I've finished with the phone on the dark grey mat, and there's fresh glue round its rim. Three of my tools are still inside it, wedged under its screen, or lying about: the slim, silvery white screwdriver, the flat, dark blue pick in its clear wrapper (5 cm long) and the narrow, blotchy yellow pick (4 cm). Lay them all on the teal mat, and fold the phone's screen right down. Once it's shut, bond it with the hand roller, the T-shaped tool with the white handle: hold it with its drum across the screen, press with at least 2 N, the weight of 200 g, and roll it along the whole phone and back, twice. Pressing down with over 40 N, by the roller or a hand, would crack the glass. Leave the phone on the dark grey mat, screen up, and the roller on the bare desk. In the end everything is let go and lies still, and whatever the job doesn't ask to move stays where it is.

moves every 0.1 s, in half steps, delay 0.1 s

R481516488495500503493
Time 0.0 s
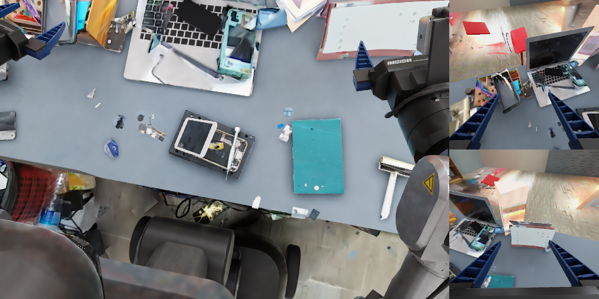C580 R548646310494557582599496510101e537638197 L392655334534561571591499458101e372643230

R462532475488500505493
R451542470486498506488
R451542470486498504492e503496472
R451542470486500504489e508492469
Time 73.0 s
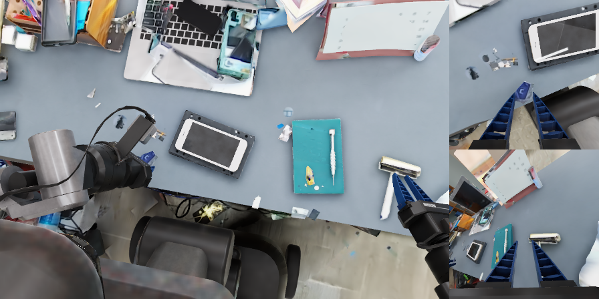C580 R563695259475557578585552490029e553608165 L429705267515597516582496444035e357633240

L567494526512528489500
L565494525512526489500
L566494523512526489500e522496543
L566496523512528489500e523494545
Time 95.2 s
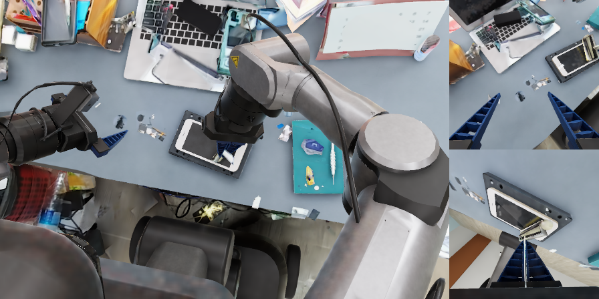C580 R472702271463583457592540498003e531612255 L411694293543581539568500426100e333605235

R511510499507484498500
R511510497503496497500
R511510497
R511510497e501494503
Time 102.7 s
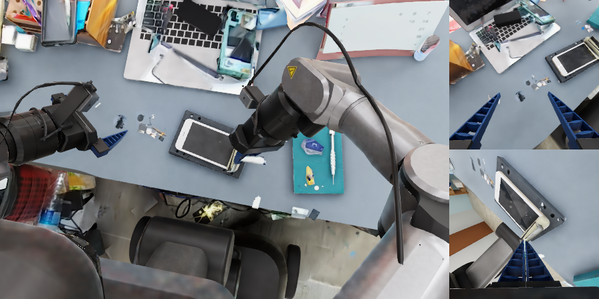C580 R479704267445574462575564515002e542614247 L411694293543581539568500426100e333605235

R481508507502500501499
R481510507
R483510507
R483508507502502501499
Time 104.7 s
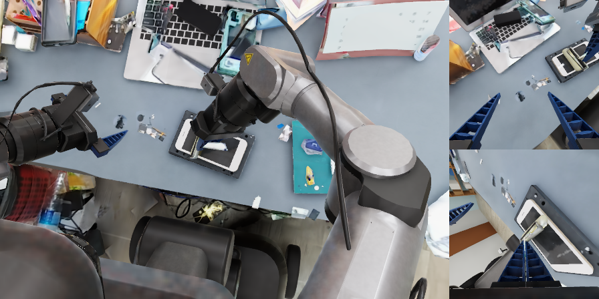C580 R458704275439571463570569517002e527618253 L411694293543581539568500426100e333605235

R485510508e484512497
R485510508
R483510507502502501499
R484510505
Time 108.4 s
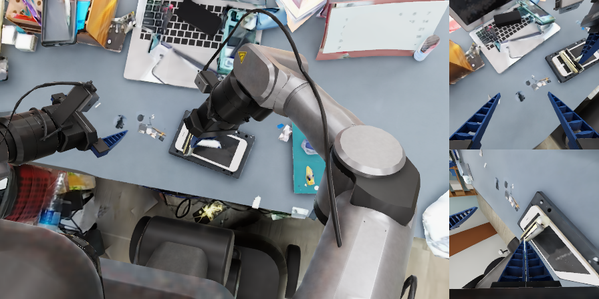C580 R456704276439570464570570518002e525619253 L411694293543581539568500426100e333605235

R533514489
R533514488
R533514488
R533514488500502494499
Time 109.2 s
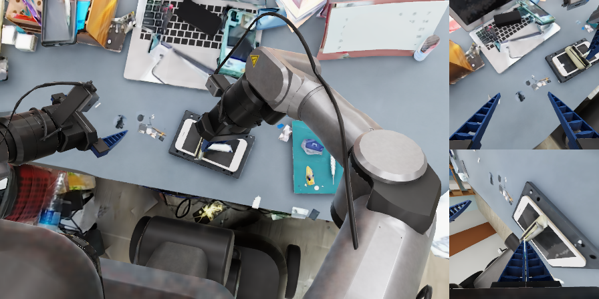C580 R462704274440571463571568517002e530618251 L411694293543581539568500426100e333605235

R533514488
R533514488498500493499
R533512488498500493499
R533512488500500494499
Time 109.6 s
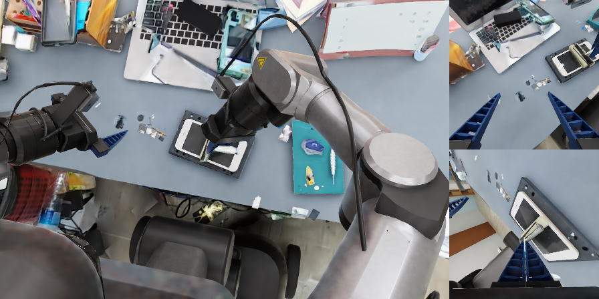C580 R465704273441572463572568516002e533618250 L411694293543581539568500426100e333605235

R533514488500500494499
R531514487
R531512487497500495499
R531512487498500493499
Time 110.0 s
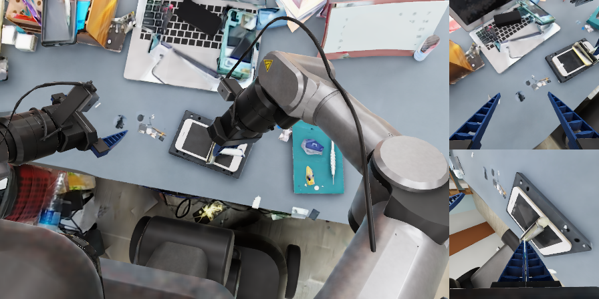C580 R468704271442572463572567517002e535617249 L411694293543581539568500426100e333605235

R531512487498500493499
R531512487
R531512487
R531512487
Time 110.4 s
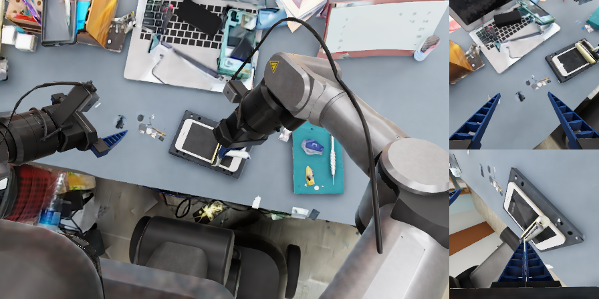C580 R472704270443573462573566516002e537616249 L411694293543581539568500426100e333605235

R531512487
R531512487498500493499
R531512487498500493499
R531512487500500494499
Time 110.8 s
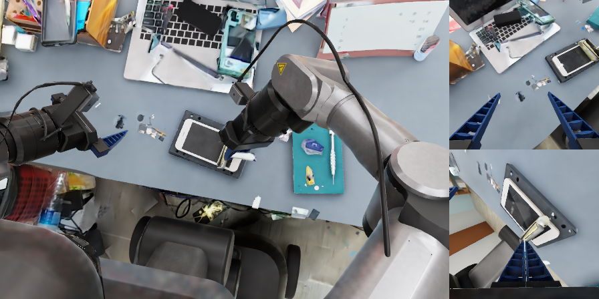C580 R475704269443573462574566516002e539616247 L411694293543581539568500426100e333605235

R531512487500500494499
R531512487498500493499
R531512487
R531512487
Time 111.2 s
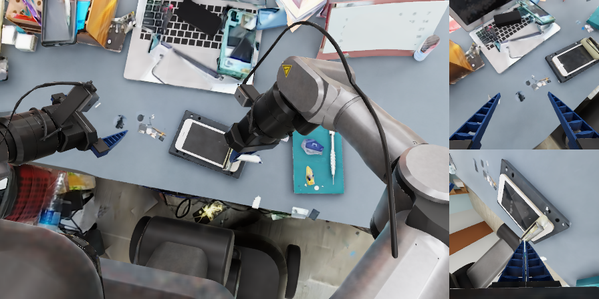C580 R478704268444574462575564516002e541615247 L411694293543581539568500426100e333605235

R531512487
R525512489
R515510492
R503510499
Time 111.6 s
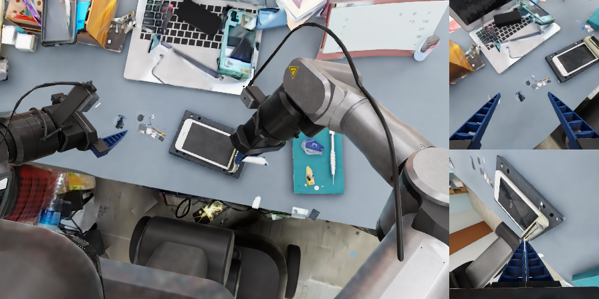C580 R480704267445574462575564516002e543614246 L411694293543581539568500426100e333605235

R491510501501502498499
R484510505
R479510508502500501499
R479510508
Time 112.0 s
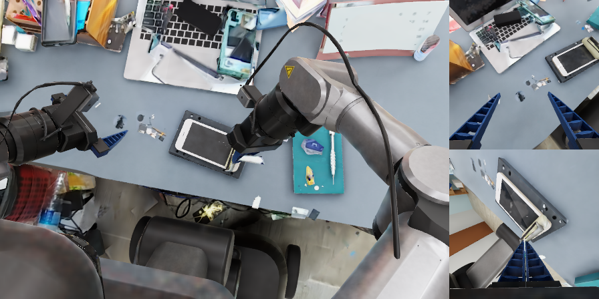C580 R479704267445574462575564515002e541615246 L411694293543581539568500426100e333605235

R500500500
R500500500500500500499
R521504492
R519504493
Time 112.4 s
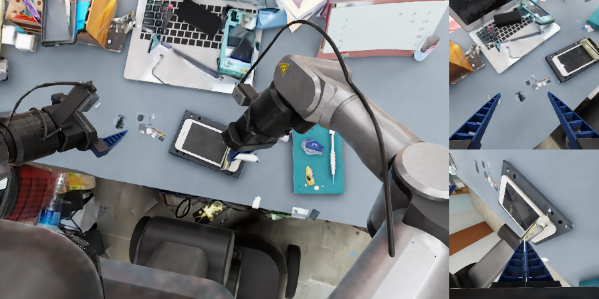C580 R477703268444574462575565515002e540615247 L411694293543581539568500426100e333605235

R510504495
R505504497
R507504498
R505504497
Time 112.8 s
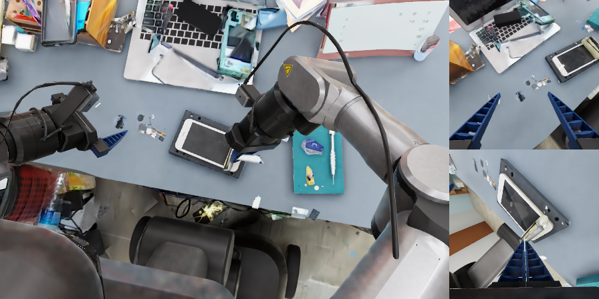C580 R478703268444574462575565515002e541615247 L411694293543581539568500426100e333605235

R505504497
R505504497
R504502499
R504502499
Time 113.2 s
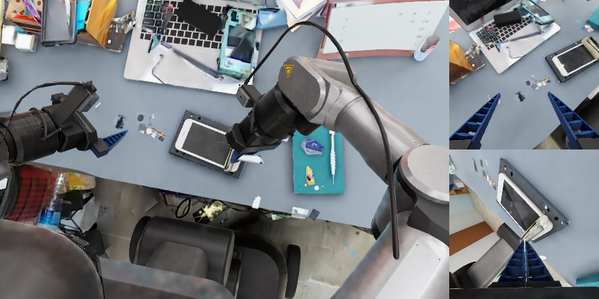C580 R478704267444574462575565515002e541615246 L411694293543581539568500426100e333605235

hold
hold
hold
hold
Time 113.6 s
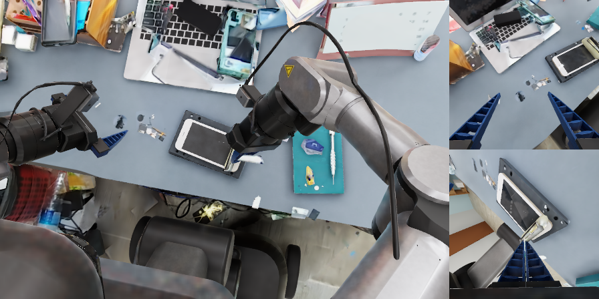C580 R478704267444574462575564515002e541615246 L411694293543581539568500426100e333605235

hold
R507506498
R511508497501500498499
R516510495499500496499
R524512491500500494499
R526512490500500494499
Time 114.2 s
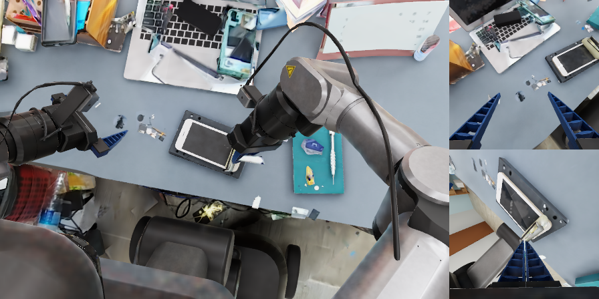C580 R479704267444574462575564515002e542615246 L411694293543581539568500426100e333605235

R526512491
R519510493
R514510494
R507510498
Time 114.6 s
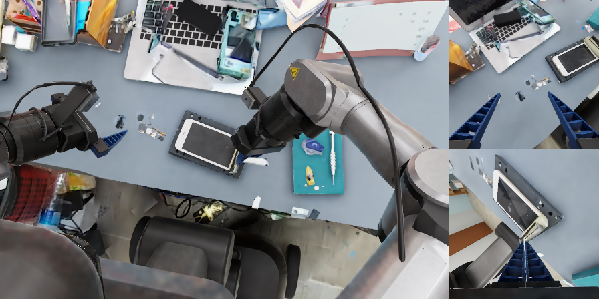C580 R481704266445574462576564515002e543614245 L411694293543581539568500426100e333605235

R502508501
R497508501501500498499
R492508504
R487508506
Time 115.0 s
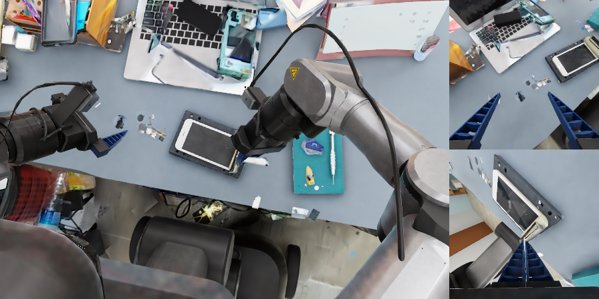C580 R481704266445574462576563514002e543614246 L411694293543581539568500426100e333605235

R481508508502500501499
R481508508
R478508510504500501499
R500500500500500500499
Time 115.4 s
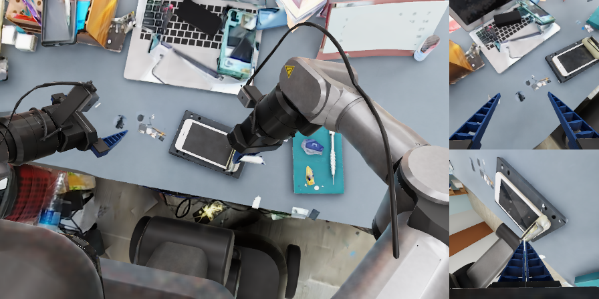C580 R479704267445574461576564514002e542615246 L411694293543581539568500426100e333605235

R500500500
R512502495
R509502497
R509504497
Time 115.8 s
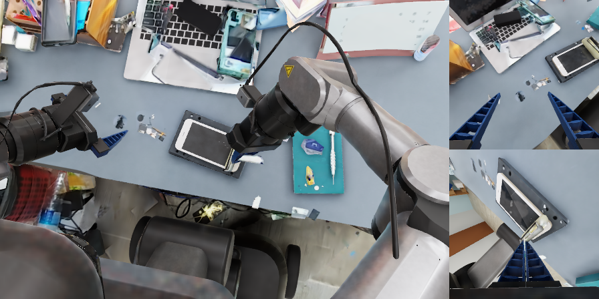C580 R479704267445574462575564514002e541615246 L411694293543581539568500426100e333605235

R505504497
R504502499
R504502499
R504504499
R509506497
R516508495501500496499
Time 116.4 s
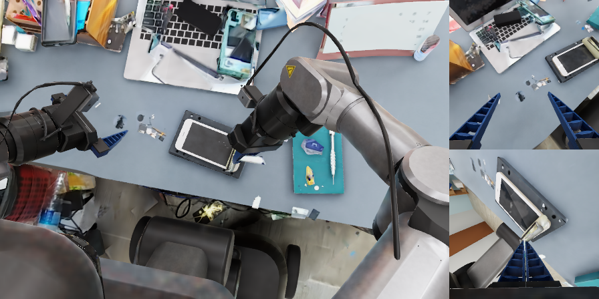C580 R479704267445574461575564514002e542615246 L411694293543581539568500426100e333605235

R521510494
R521512492
R517510493
R514508496
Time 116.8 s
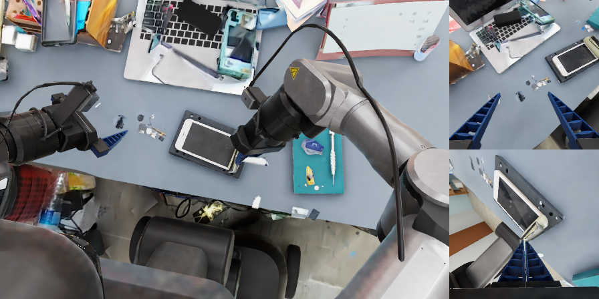C580 R481704266445574462576564515002e543615245 L411694293543581539568500426100e333605235

R511508497
R511508497
R511508497
R511508497
R507508498
R502508501
R499508502
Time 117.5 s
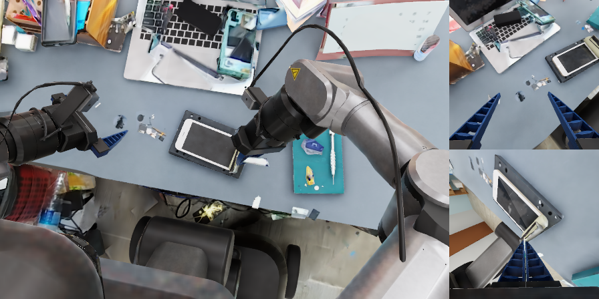C580 R481704266445574462576564514002e543614245 L411694293543581539568500426100e333605235

R497508503
R492508504503498499499
R490506505
R487506506
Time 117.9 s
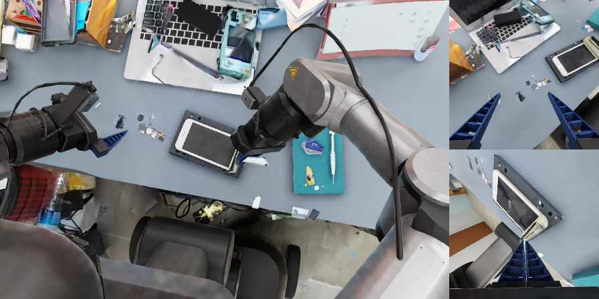C580 R481704266445574461576563514002e542615246 L411694293543581539568500426100e333605235

R487508506502500501499
R487508506
R486508506
R483506507
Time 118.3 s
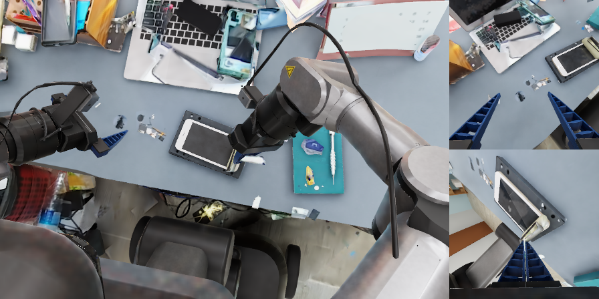C580 R479704267445574461576564515002e541615246 L411694293543581539568500426100e333605235

R483508507504500501499
R485508508
R483508507
R482508509
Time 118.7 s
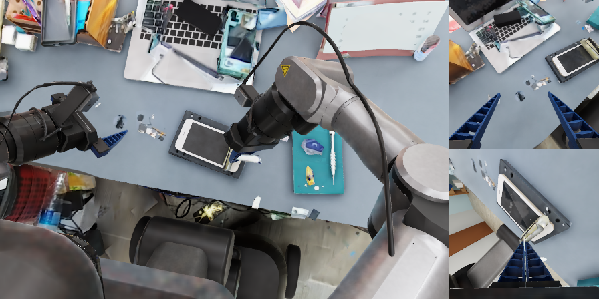C580 R477704268445574462575564515002e540615247 L411694293543581539568500426100e333605235

R482508509502500501499
R483508507
R483508507504500501499
R482508509
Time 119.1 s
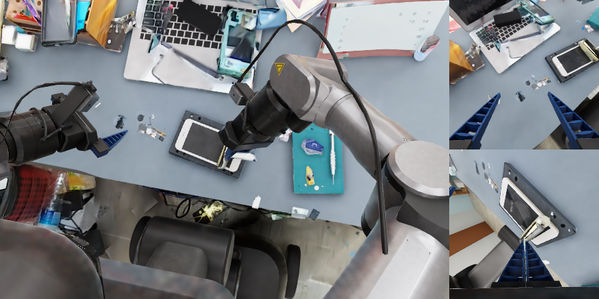C580 R474704269444574462575565515002e538616248 L411694293543581539568500426100e333605235

R481508508
R481508508502500501499
R482510509
R482510509502500501499
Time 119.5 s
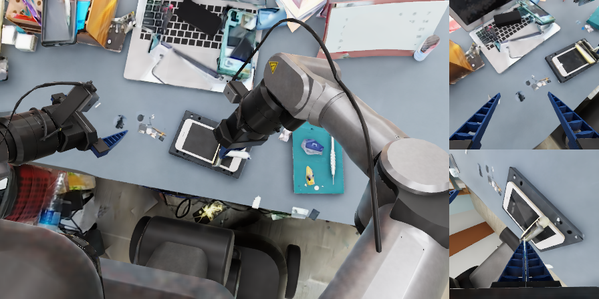C580 R471704270443573462574565515002e537617249 L411694293543581539568500426100e333605235

R482510509
R500500500500500500499
R500500500
R503506499
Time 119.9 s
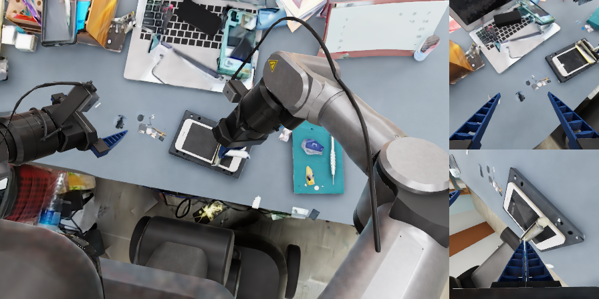C580 R471704270443573462574566515002e536617249 L411694293543581539568500426100e333605235

R503504499
R503504499
R503504499
hold
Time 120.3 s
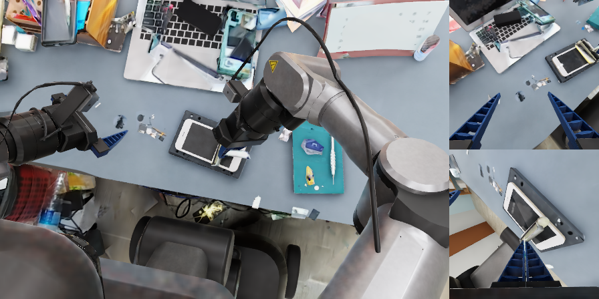C580 R471704270443573462574566515002e536617249 L411694293543581539568500426100e333605235

R509506497
R514510496
R521512492499500496499
R528512490500500494499
R531512489500500494499
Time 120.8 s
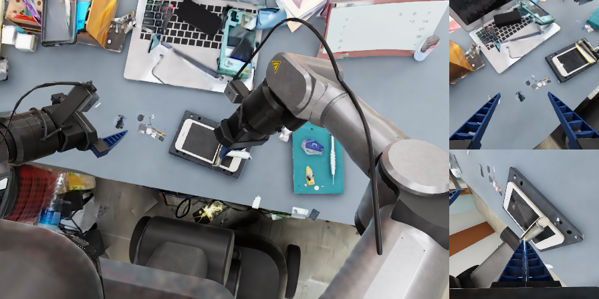C580 R472704270442573462573566515002e537617248 L411694293543581539568500426100e333605235

R526512490
R526512491
R526512490
R526510490500500494499
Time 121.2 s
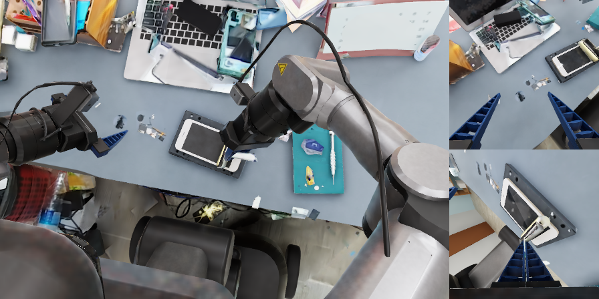C580 R475704269443573462574566515002e539616247 L411694293543581539568500426100e333605235

R526510490498500493499
R526512490500498494499
R526512490
R526510490
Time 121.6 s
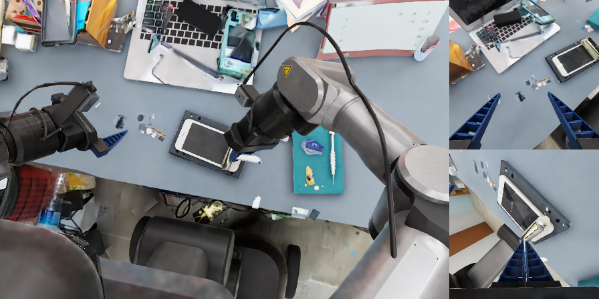C580 R477704268444574462575565515002e541615246 L411694293543581539568500426100e333605235

R526510490497500495499
R521510492
R521510492
R522510490
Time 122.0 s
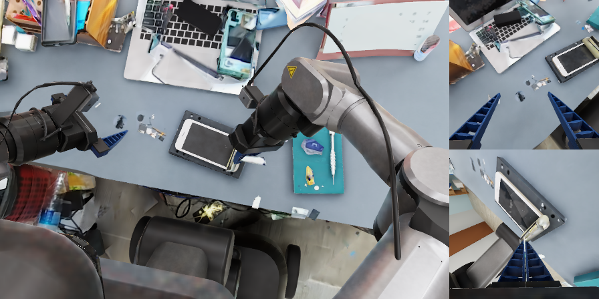C580 R480704267445574462575564515002e542615246 L411694293543581539568500426100e333605235

R521510492
R514510494
R512510495
R512510495
